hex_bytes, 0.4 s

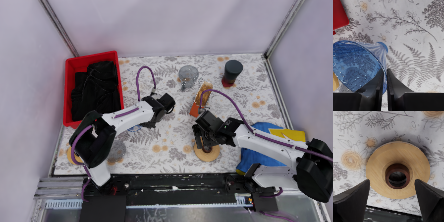R 157 824 287, -13 92 36, 97 4 25, 69. L -133 820 379, -35 84 40, 89 44 -14, 5. Camera 892, -2 88 48, 100 2 0

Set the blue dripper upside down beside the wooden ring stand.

9A47605E1A3F7B78B433186A82971E6FE916711FFF
